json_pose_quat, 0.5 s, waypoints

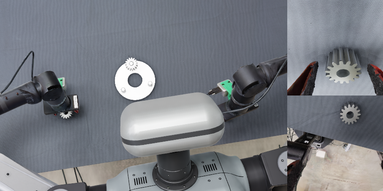R 156 -229 145, -29 3 -96, 21 -97 -9, 95. L 281 284 24, -19 1 -98, -2 -100 0, 62. Camera 78 59 1314, 16 -3 -99, -18 -98 0
{"right": {"position": [0.156, -0.229, 0.145], "rotation": [0.031, -0.983, -0.111, 0.142], "gripper": 0.095}, "left": {"position": [0.281, 0.284, 0.024], "rotation": [0.003, -0.996, 0.012, 0.094], "gripper": 0.062}}

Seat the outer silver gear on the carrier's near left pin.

{"left": {"rotation": [0.004, -0.996, 0.011, 0.094], "gripper": 0.006}}
